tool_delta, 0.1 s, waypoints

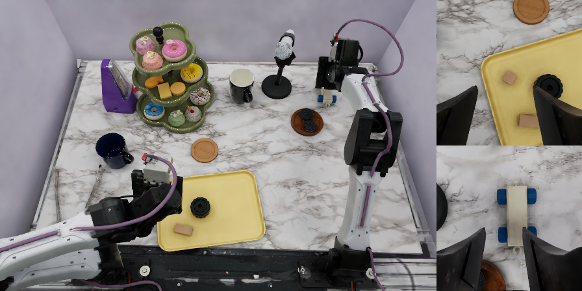R 371 872 768, 6 69 72, 100 0 -8, 47. L -139 815 350, 14 53 83, 99 -1 -16, 71. Camera 955, 0 86 51, 100 0 0

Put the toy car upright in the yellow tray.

R499513522502498498499 L532486513497499503501
